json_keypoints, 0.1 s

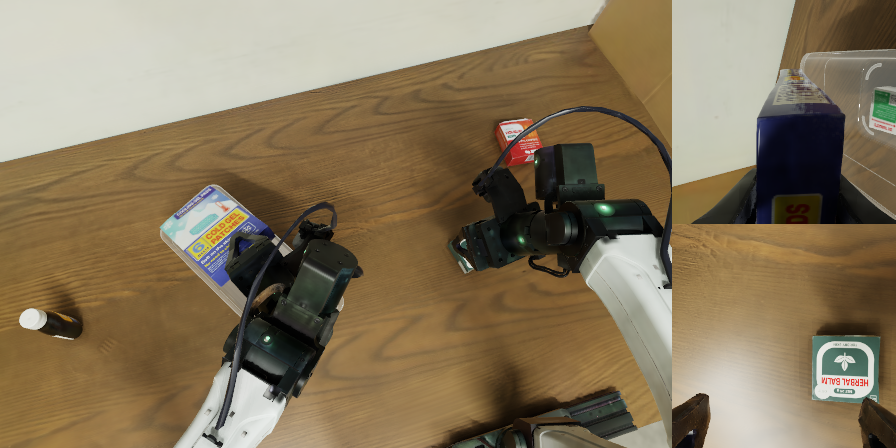R 314 -280 140, 35 21 -91, 15 -97 -17, 69. L 377 68 203, 84 31 -44, -39 -23 -89, 27. Camera 154 -2 776, 35 -10 -93, -28 -96 0
{"right": {"points": [271.9, -305.0, 249.7, 307.1, -236.3, 147.5, 320.6, -323.2, 132.7]}, "left": {"points": [275.6, 31.2, 256.5, 367.5, 62.7, 182.3, 385.7, 73.2, 224.0]}}

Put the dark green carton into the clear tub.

{"right": {"points": [256.4, -318.0, 234.4, 290.5, -259.5, 125.7, 305.7, -347.9, 120.0]}, "left": {"points": [275.6, 31.2, 256.7, 372.7, 65.7, 194.4, 380.5, 70.2, 212.3]}}
